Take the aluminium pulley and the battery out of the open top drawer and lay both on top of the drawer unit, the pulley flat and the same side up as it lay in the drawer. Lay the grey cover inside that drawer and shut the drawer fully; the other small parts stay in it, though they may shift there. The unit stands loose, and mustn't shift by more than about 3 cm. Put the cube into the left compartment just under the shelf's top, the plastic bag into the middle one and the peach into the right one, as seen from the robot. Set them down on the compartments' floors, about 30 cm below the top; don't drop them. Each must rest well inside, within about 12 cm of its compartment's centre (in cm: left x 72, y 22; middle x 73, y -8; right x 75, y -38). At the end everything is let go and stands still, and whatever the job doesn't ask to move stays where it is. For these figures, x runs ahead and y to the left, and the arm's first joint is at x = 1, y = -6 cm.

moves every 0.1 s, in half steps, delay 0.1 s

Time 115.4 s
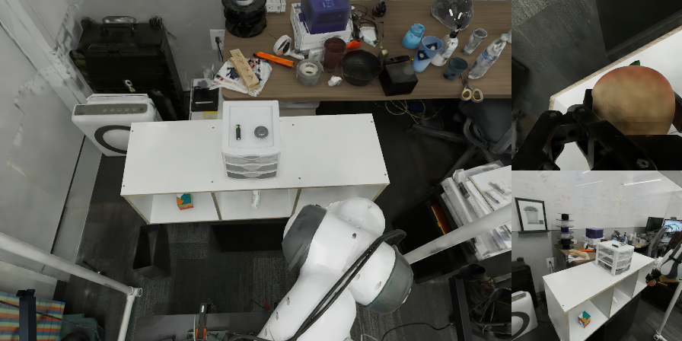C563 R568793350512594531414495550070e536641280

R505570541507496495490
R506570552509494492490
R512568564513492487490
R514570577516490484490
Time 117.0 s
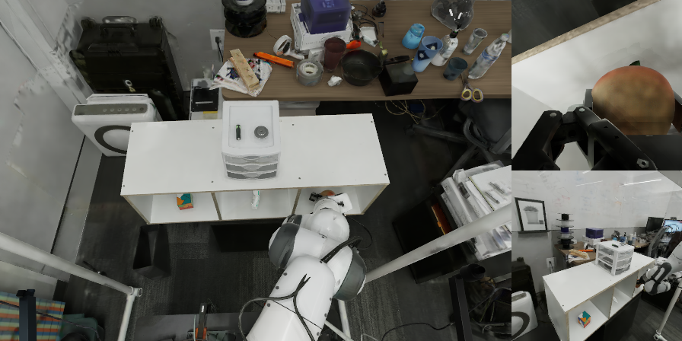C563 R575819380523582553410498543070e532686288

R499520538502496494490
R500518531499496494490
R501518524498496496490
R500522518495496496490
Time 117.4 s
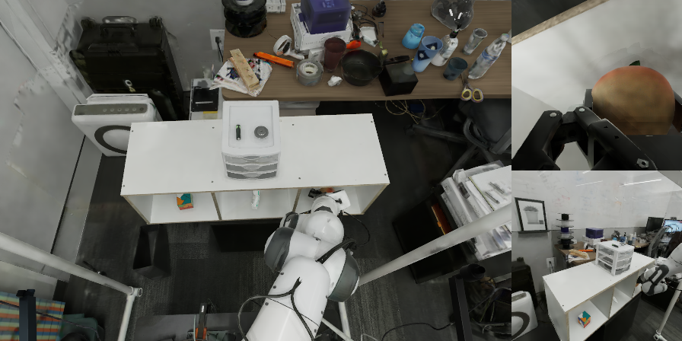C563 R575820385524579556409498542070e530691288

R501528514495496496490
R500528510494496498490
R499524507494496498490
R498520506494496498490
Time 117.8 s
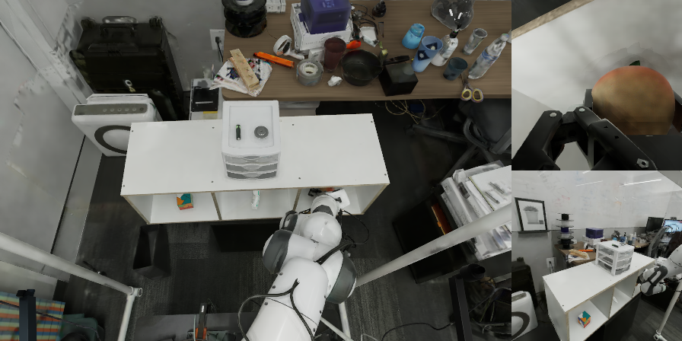C563 R575821387525579556409498542070e529694287

R497516503494496498490
R497514503494496498490
R496514502494496498490
R496510502496496499490
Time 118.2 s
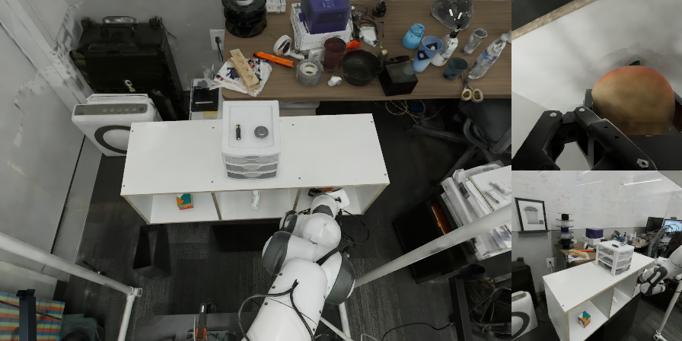C563 R575822387525579556409499542070e529696287

R497508500
R500504500
R501502498498500499518
R501498498500500500518
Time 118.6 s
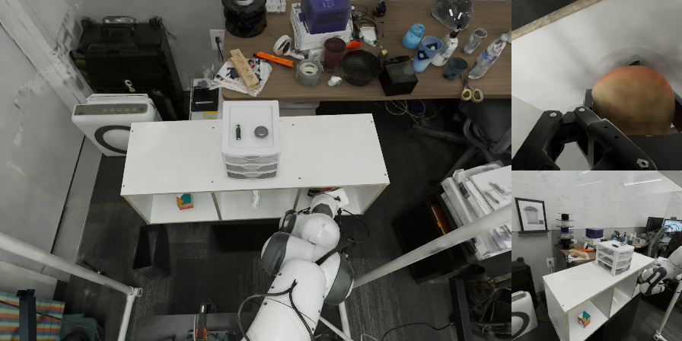C563 R575824388524580555409500540070e529697287

R500498500500500500518
R500498500500500500512
hold
hold
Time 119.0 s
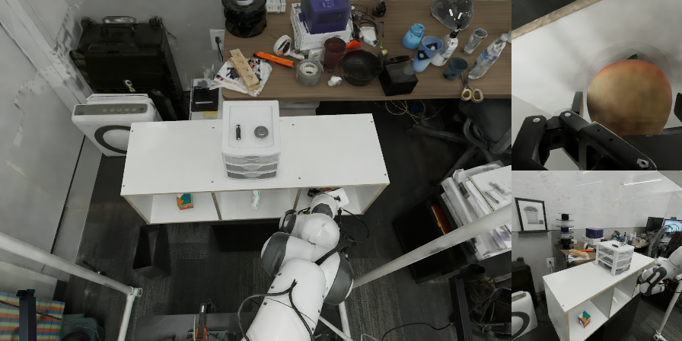C563 R575823388524580555409500540088e528697287

hold
R493492481497500500500
R485486464495500503500
R474478437491500505500
R467464418488500505500
R470458418488502505500
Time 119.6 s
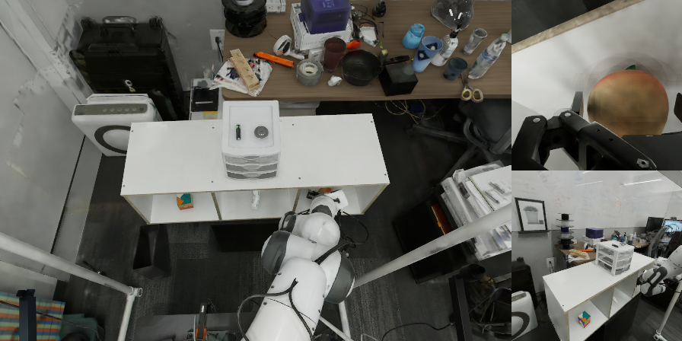C563 R573824384524581553409500540088e529694287

R471456406484504507500
R473456397481506510500
R475456396483508512500
R476458400484508510500
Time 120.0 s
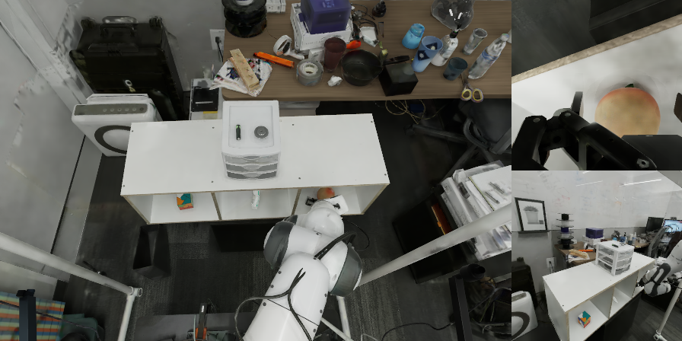C563 R571822374522586547409501541088e530683289

R479462410487508510500
R481464422490508510500
R484468435491508508500
R486470444494508508500
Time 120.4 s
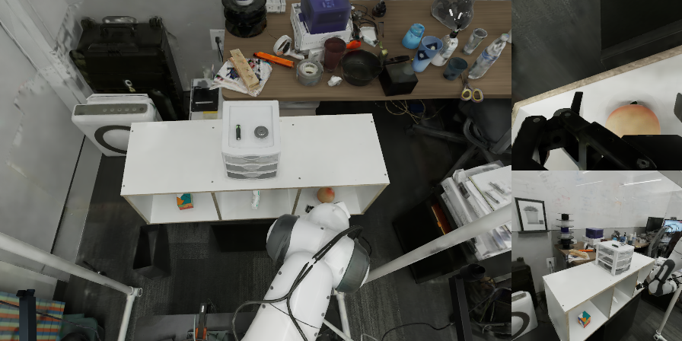C563 R570820363520589540410502543088e531674290

R488474459495508506500
R488476464496506507500
R487476469496506507500
R488478467496506507500
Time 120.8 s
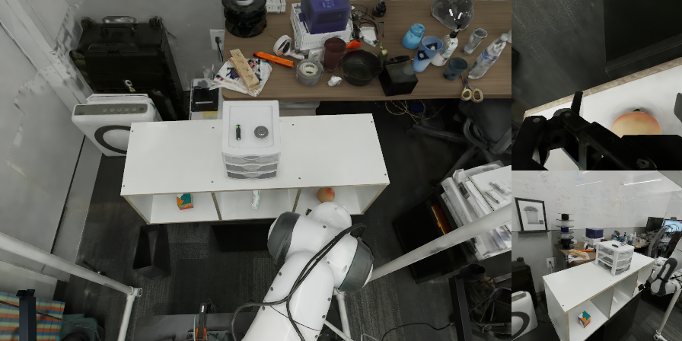C563 R569819358520591537410502544088e532670290

R487478469496506507500
R487478469496506507500
R488478477498506506500
R488480483498506506500
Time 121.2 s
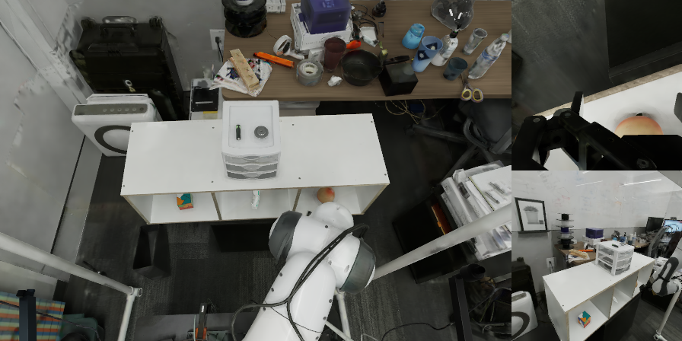C563 R569818355519591535411502545088e532669290

R489480485498504506500
R489482488499504504500
R489482488499504504500
R490482490499504504500
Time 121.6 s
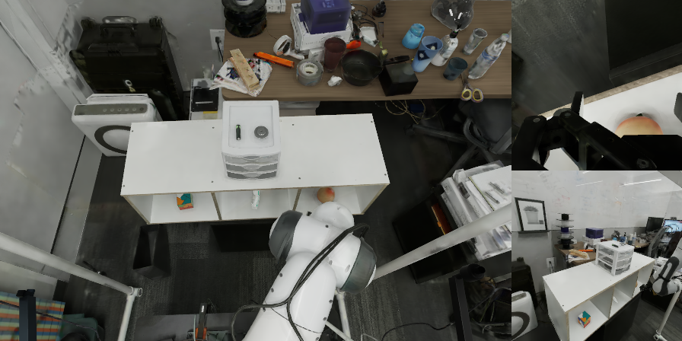C563 R569818355519592535411501545088e532668289

R492484491
R492488494
R493494496
R496498499
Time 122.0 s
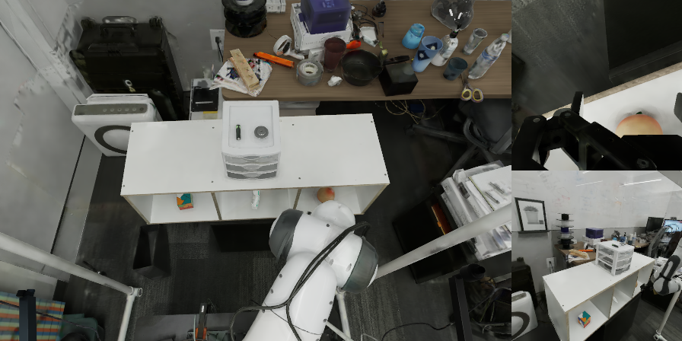C563 R568816353519592534412501547088e532665289

R496502502
R499504502
R500504503
R503504503
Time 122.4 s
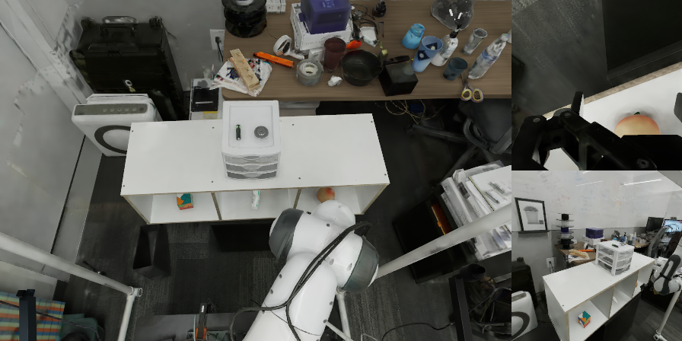C563 R567815353518592534412500547088e532664289

R503504503
R502504504
R502502504
R502502504
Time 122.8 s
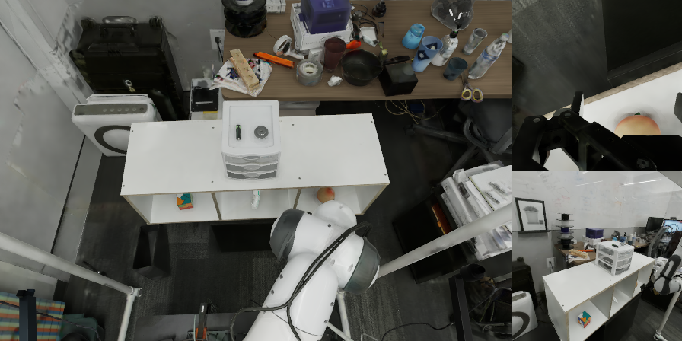C563 R567815353518592534412500547088e533664289

R502502504
R502502504
R502502504
R500504503
R502504501
R500504500
R500504500
R500504500
R500504500
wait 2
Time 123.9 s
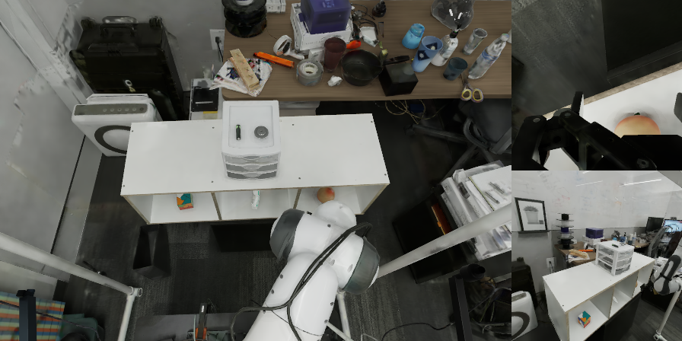C563 R567816353518592534412500547088e533665289

done
